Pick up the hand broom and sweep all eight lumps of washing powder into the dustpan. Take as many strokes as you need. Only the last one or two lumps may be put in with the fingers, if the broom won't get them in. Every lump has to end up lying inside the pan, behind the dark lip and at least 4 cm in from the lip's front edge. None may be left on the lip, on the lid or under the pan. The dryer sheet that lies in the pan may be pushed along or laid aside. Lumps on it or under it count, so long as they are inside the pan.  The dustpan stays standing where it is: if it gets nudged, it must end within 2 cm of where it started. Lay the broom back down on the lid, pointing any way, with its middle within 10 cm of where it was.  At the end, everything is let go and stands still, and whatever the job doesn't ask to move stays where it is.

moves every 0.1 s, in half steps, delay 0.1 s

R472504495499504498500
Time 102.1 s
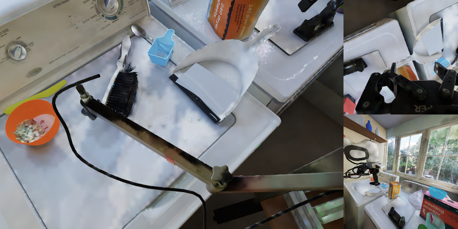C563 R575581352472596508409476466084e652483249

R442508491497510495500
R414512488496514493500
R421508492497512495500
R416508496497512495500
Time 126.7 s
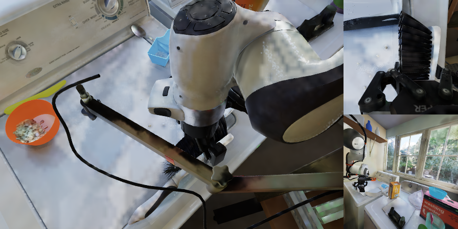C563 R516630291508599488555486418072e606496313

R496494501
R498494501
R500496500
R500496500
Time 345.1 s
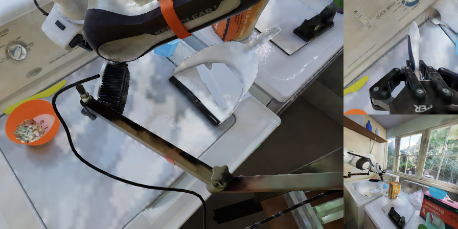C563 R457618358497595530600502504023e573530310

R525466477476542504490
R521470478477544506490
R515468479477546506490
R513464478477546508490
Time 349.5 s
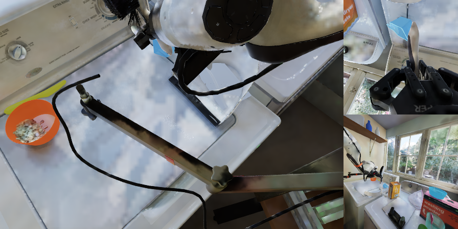C563 R487594357468565569426529439023e598490280

R501502502506496498490
R500502500505494497490
R499504498505494497490
R499504498503494497490
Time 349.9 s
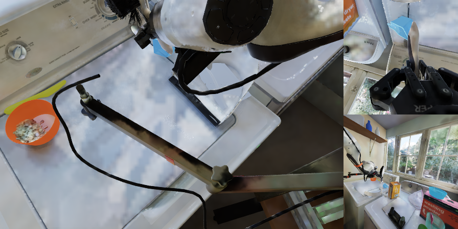C563 R488594358468564570426529439023e598490280

R499504498
hold
hold
hold
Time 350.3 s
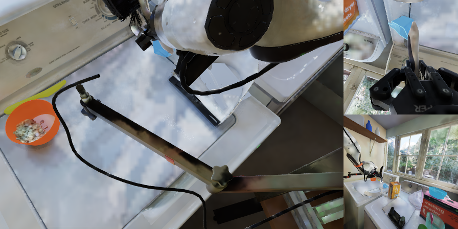C563 R488594358468563570428531438023e598490280

hold
R504516501506498498490
R513532501511498493490
R517546502514498492490
R517552502516500490490
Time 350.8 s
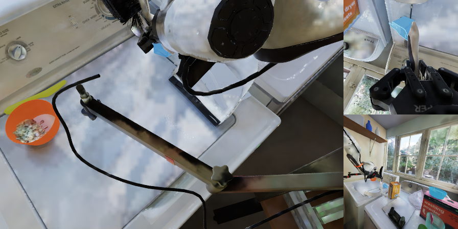C563 R489596358467562571429534438023e597490279

R511536503512502493490
R507528504509502495490
R504522507506502498490
R505520509
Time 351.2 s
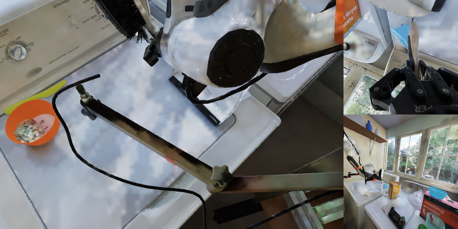C563 R491604357469560574431539439023e593493277

R503520510
R500520506
R497518505
R497518505
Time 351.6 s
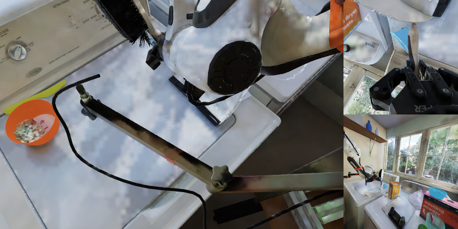C563 R492607358470559575431540440023e591494277

R495518505
R493514504
R493510504
R490504503
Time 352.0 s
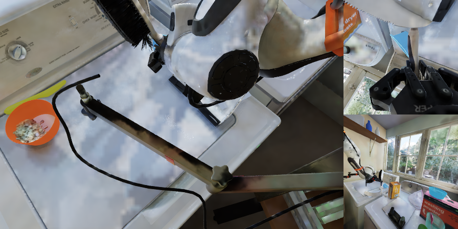C563 R493610358470559575431541441023e590495277

R488500503
R488498503
R488498503
R490500503
